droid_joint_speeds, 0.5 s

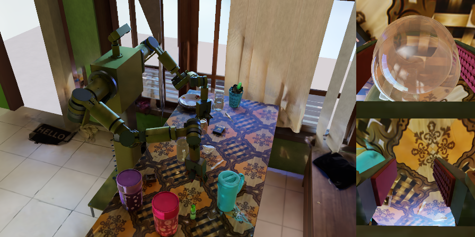R joints -24 78 -127 45 53 -97 -61, 618 -393 195, 0 25 -97, -98 18 5, 43. L joints -133 -91 146 -84 -36 108 -20, 479 201 100, 0 0 -100, -66 -75 0, 72. Camera 909 -1476 1345, -28 78 -56, 94 34 0

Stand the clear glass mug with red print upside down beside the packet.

[-0.10, 0.01, -0.24, -0.12, -0.28, 0.17, -0.02, 0.44, 0.00, -0.02, -0.04, 0.00, 0.03, 0.03, 0.02, 0.26]
